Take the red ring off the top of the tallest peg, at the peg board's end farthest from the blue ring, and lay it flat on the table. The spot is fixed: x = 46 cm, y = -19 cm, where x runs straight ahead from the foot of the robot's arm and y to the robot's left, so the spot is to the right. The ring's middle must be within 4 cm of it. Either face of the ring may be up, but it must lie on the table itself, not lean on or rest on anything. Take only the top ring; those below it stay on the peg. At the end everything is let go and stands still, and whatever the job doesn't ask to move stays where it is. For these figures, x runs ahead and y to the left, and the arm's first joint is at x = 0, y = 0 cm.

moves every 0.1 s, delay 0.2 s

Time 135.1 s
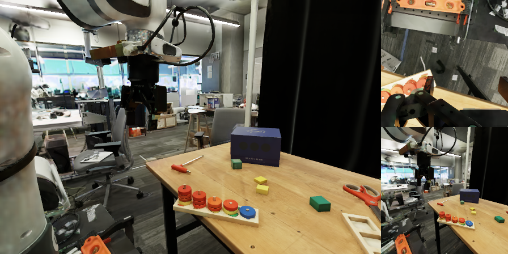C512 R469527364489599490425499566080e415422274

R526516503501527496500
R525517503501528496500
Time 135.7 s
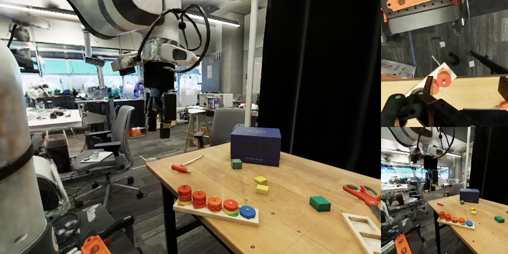C512 R480533364492599494456501590080e416420281

R520521503501529496500
R520522503501529496500
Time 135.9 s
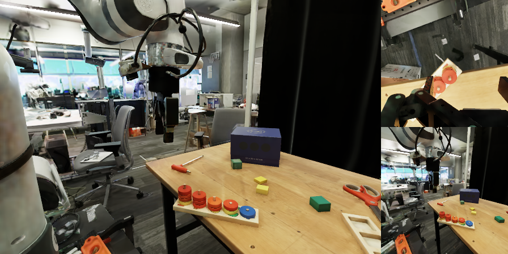C512 R484536364493600495468502595080e416419284

R518523503501528496500
R517524503501528497500
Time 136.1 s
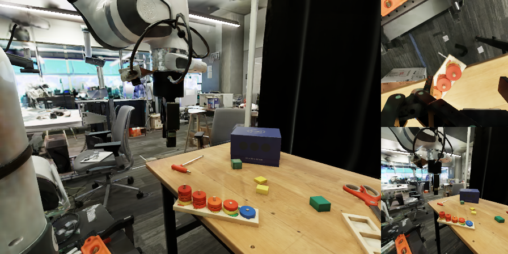C512 R486538365494600497482502598080e418418287

R512518503501520498500
R510518502501519498500
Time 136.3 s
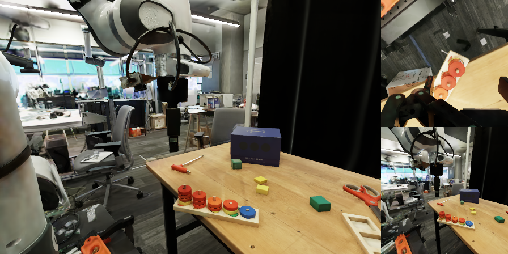C512 R489542365496600498495502600080e419418290

R509516502501518497500
R509516502501518497500
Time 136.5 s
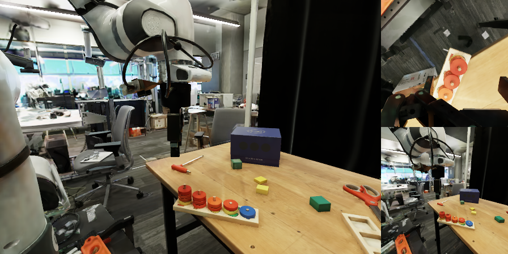C512 R491544365496600498504502600080e421417293

R506512501501513498500
R505511501501512498500
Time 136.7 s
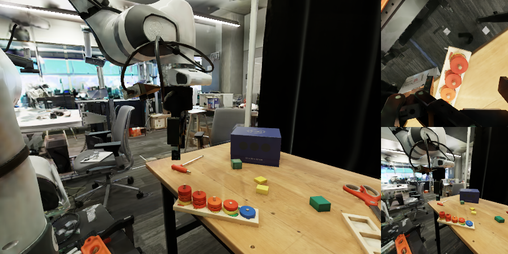C512 R492546365497600498513502599080e422417295

R505510501501511498500
R505511501501512498500
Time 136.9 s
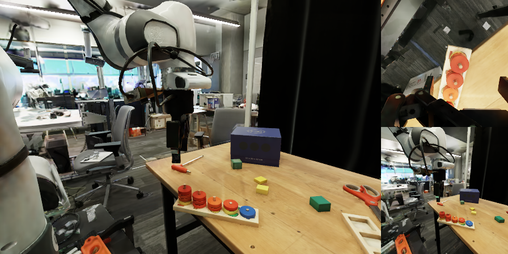C512 R493548365498600498518502598080e423416296

R504512501501512498500
R504512501501512498500
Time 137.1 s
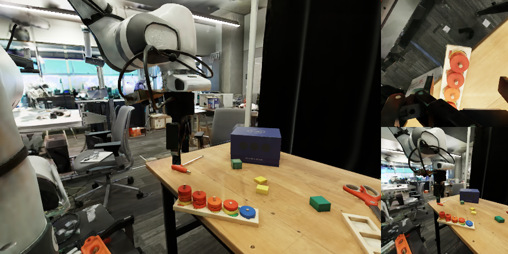C512 R493549365498600499523502597080e424416297

R504510501501510498500
R503507500501507499500
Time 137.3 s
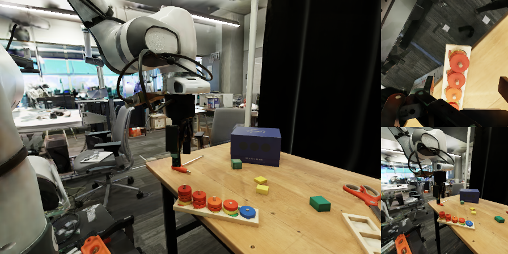C512 R494550366499600499528502596080e425416298

R502504500501504499500
R502503500501503499500
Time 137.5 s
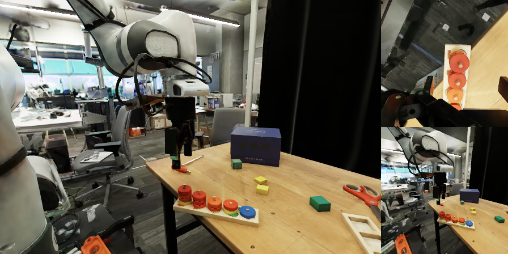C512 R494551366499600499531501595080e426416299

R501502500501503499500
hold
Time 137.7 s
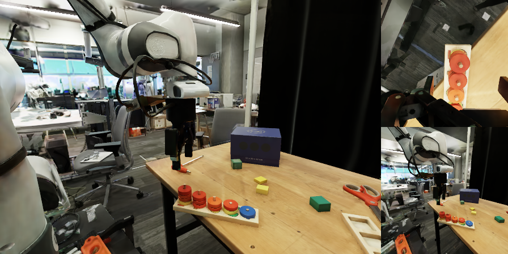C512 R494552366499600499532501595080e426416300

hold
hold
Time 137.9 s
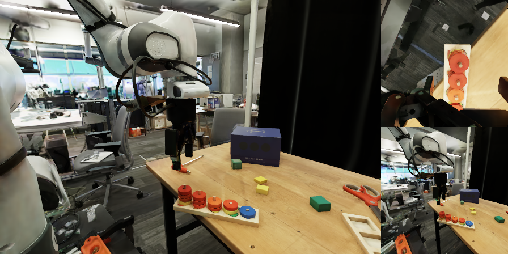C512 R494552366499600499533501594080e426416300

hold
hold
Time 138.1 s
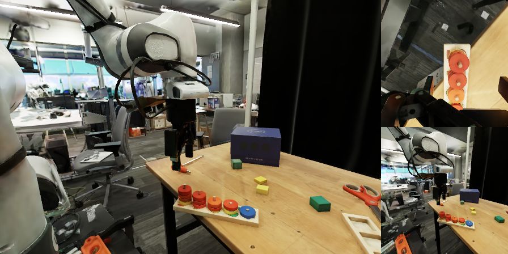C512 R494552366500600499534501594080e426416300

hold
hold
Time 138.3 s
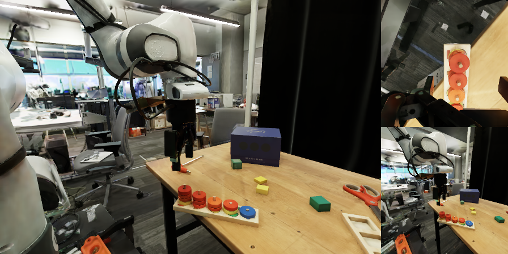C512 R494552366500600500534500594080e426416300

R500512500500499500479
R500522500500499500479
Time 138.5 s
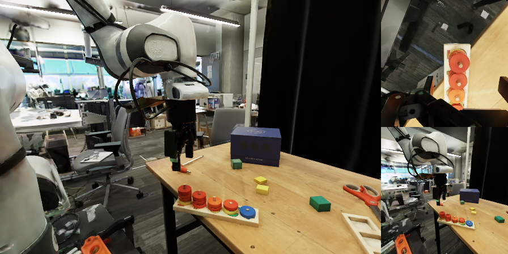C512 R494552366500600500534500594080e426416300

R500530499500499500482
R500525499500499501492
